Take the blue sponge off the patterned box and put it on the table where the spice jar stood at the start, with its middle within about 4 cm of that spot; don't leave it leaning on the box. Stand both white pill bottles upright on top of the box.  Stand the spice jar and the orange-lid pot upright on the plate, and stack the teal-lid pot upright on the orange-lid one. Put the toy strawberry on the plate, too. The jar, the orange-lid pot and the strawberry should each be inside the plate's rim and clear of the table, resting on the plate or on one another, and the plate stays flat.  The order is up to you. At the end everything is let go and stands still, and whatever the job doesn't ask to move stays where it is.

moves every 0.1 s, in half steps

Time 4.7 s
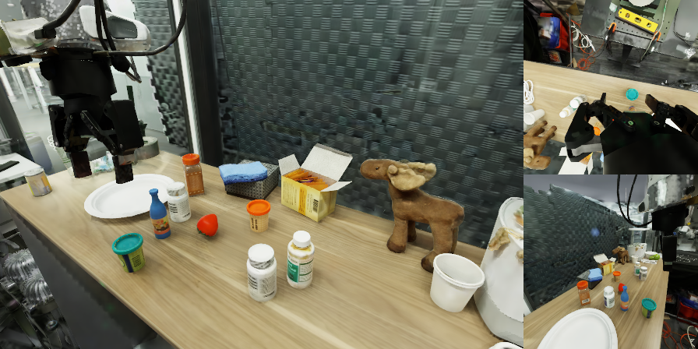C527 R441545335503598479411512544084e383432255

R512512514500506500488
R525522529501512502488
R545542555502530504490
R565556577503546507500
R582572598506566510500
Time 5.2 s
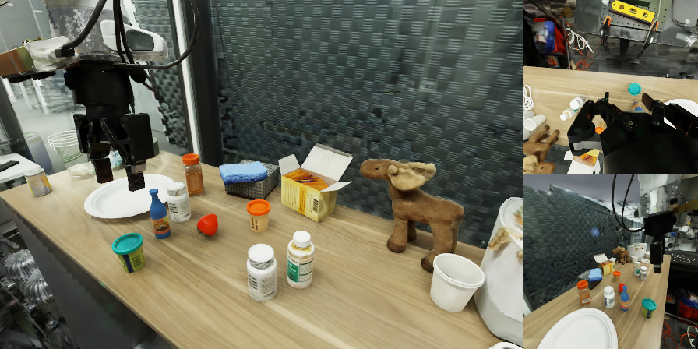C527 R446549341500598481418511556072e388433261

R592584611505580513500
R597592620506588515500
R599596623506590515500
R591594616505582513500
R584592608505574511500
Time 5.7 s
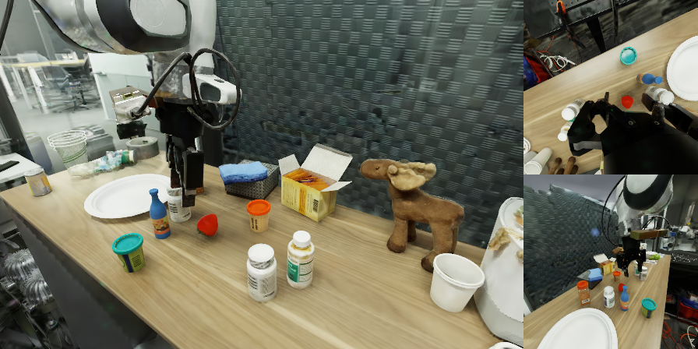C527 R461565358485598490455502589072e407442280

R562580582501554508500
R542570560500538506500
R525544539502522504500
R515520526501514502500
R510502518503510501500
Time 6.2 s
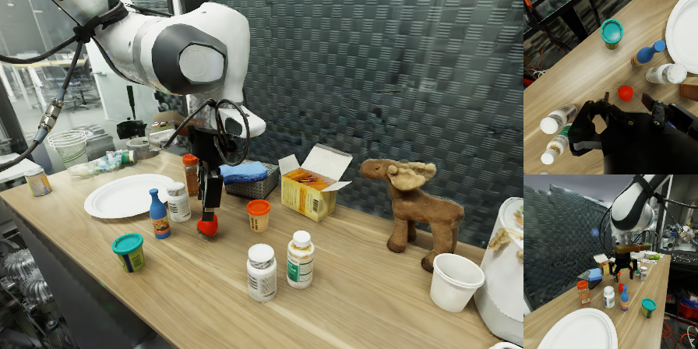C527 R467577366480598493471501596072e416450289

R508494514503508501500
R507492512503506501500
R506494508
R507496506
R503500503
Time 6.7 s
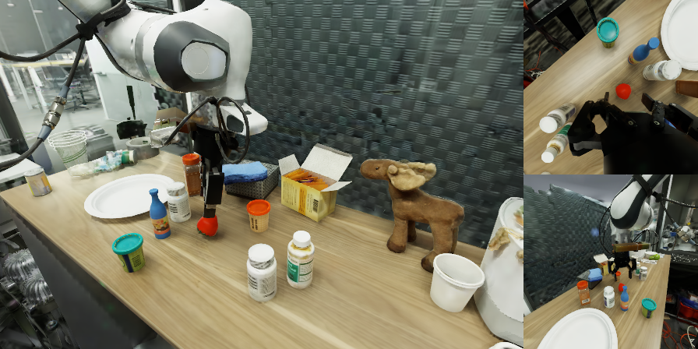C527 R467576367480598495474500596072e416450289

hold
hold
hold
hold
hold
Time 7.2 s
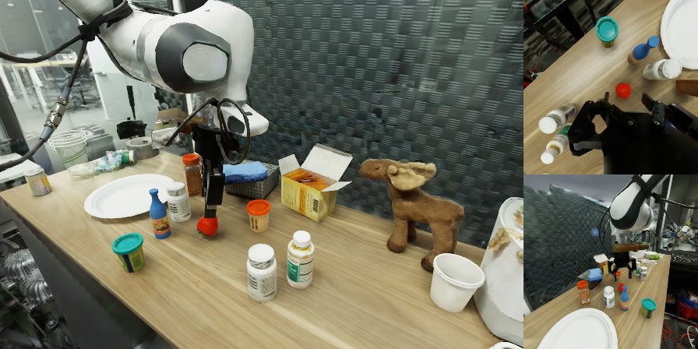C527 R468576367480598495474500597072e417451290

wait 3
R497530503
R492562508
R492586508
R495600509
R498574510
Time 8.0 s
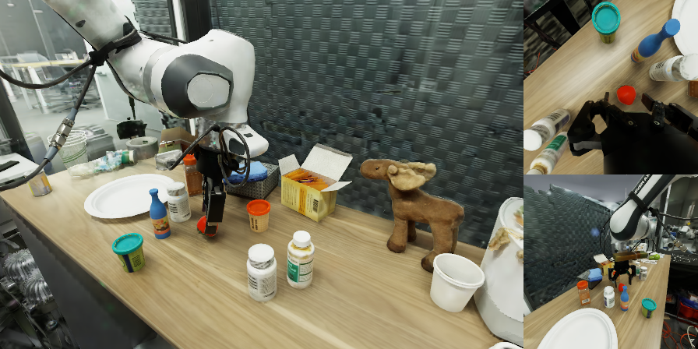C527 R467585367479598494475501597072e419454292

R498544510
R500514511
R501498513
R500494511503498497460
R498496510503498497460
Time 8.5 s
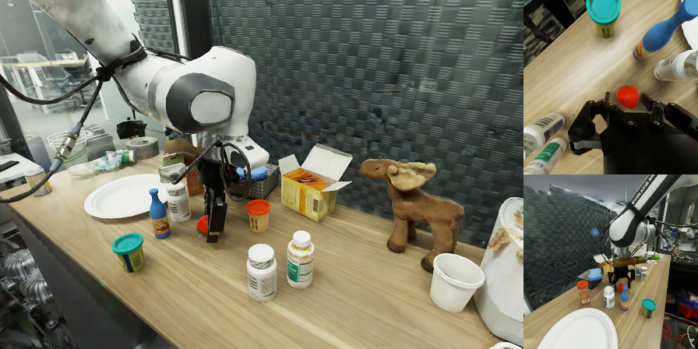C527 R467591368479598494475501597065e421457295

R496498506501498497460
R496498502501498497460
R499498498500500500460
R500498496500500500460
R500500494500500500460
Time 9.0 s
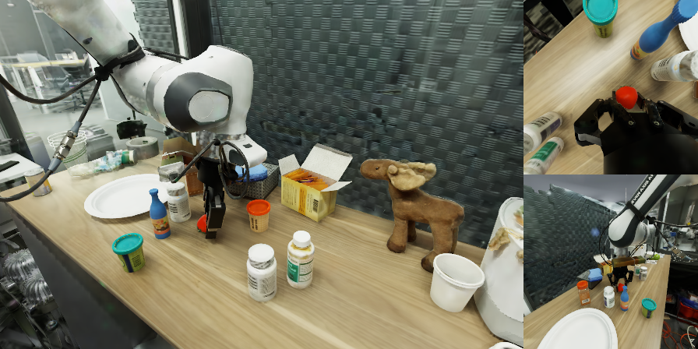C527 R467590369479598494474500597044e421457295

R500500494500500500460
R500500494
R500498494
R500498494
R500498494
R500498494
R500500496
hold
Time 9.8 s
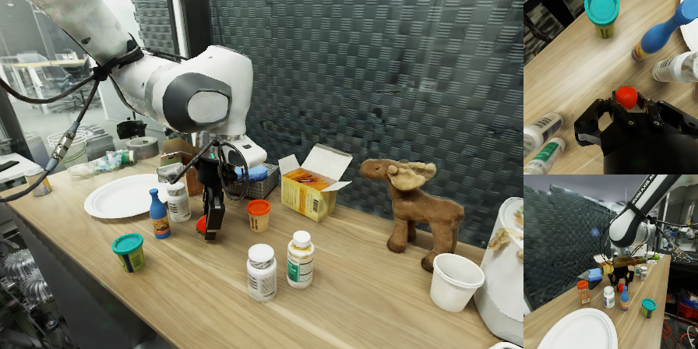C527 R467591368479598494474500597044e420457295

hold
R501476502
R501454502
R500416504
R497384503
R485358511
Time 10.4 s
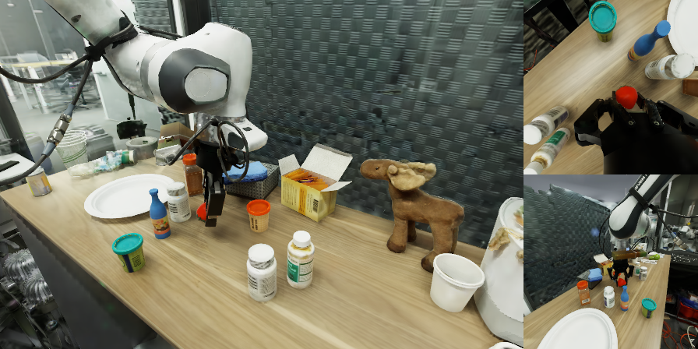C527 R468580369481598496474499597044e417453292

R477344523
R446364548
R419390571
R387438584494502502490
R371476591494502502490
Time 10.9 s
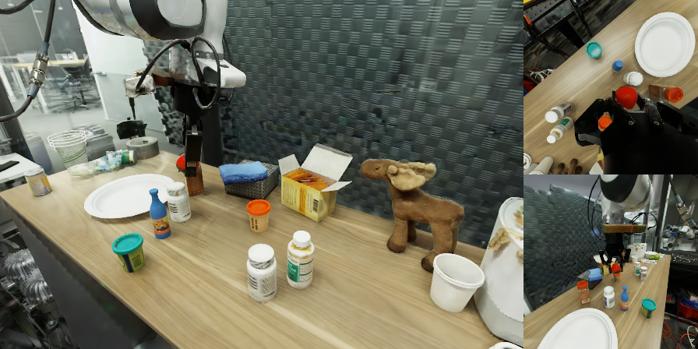C527 R457558378481598497473498596044e409446287

R363510587493502503490
R365526582495502504490
R368542579495504504490
R373552579
R374562576
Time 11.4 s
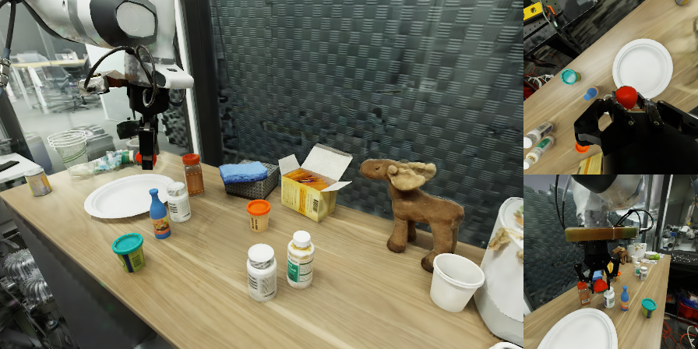C527 R431562391480598494472500596044e404447293

R372566577
R375570574
R378574572
R397578565
R414580558
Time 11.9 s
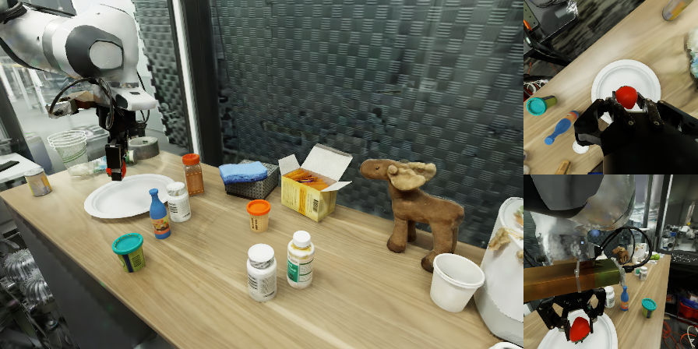C527 R407574401480598495473500596044e401452301

R442576548
R465572541
R483558533
R494548528
R498536527
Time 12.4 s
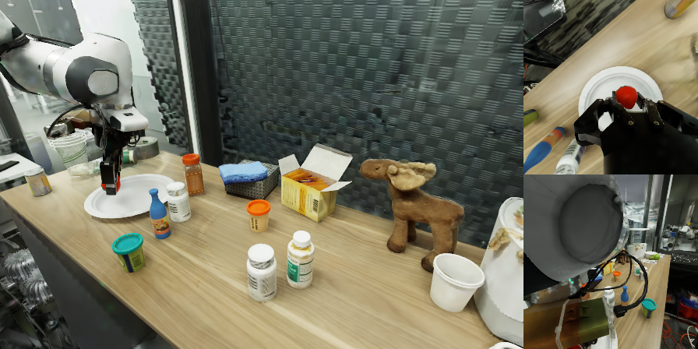C527 R401584404479598495473500596044e400457307

R497530525
R498526522
R498524522
R498520520
R498516520
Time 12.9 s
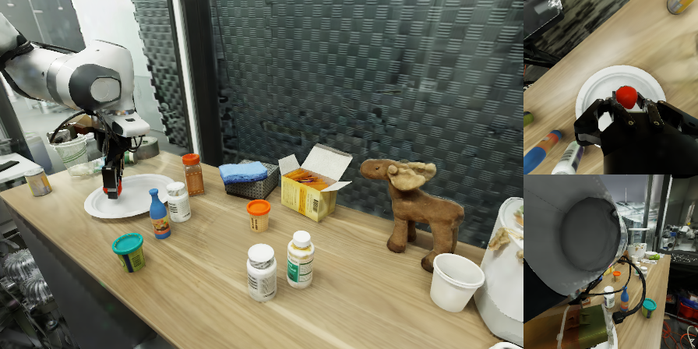C527 R401587404478598495474499596044e401459308

R498514520
R498512520
R498512520
R499510518
R499508513
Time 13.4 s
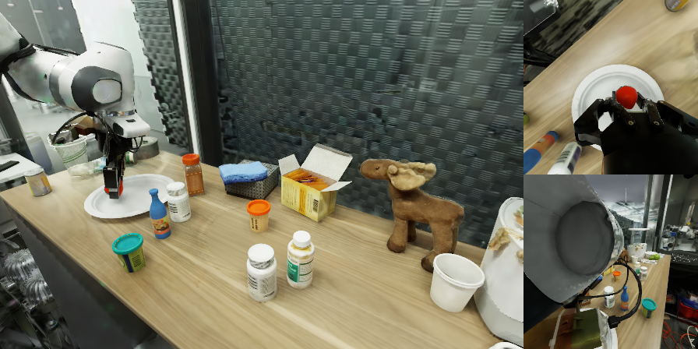C527 R401588406479598495474499597044e401460309

R500506506
hold
R503498497
R502494495
R501494493
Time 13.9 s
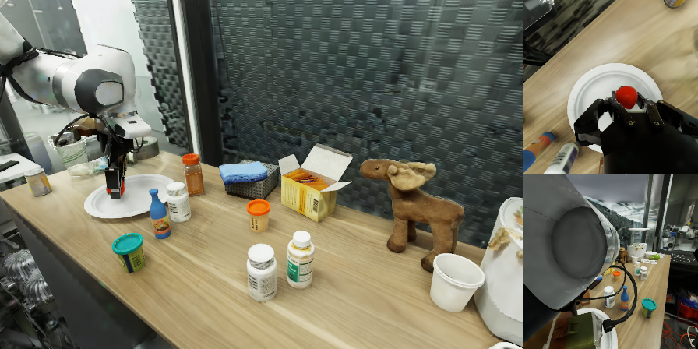C527 R401589408479598495475500597044e401461310

R501494491
R501496491
R501496493
R502494495
R500494496
